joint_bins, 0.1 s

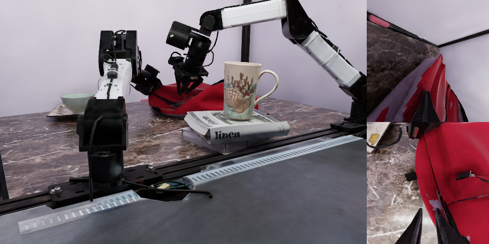R joints 58 138 129 -60 23 46, 369 17 98, 50 5 -86, 9 -100 0, 25. L joints -27 160 141 -7 37 -52, 584 -10 89, 36 -86 -36, -20 -45 87, 0. Camera -552 563 269, 83 -49 -25, -51 -86 -1

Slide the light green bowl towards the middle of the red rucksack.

131 136 134 127 139 132 72 128 130 130 127 128 128 0
